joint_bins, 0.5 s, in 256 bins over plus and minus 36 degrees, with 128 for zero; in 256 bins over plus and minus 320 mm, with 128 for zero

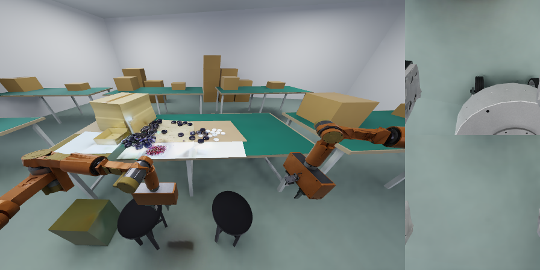R joints 52 29 -15 -106 94 82 -28, 653 -400 163, 0 0 -100, 100 -1 0, 52. L joints -33 59 -1 -112 -82 88 -98, 620 179 87, 0 0 -100, 0 -100 0, 45. Base. Camera 366 1 635, 84 -1 -54, -1 -100 0

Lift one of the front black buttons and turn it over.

128 128 128 128 128 128 128 158 128 128 128 128 128 128 128 134 138 130 129
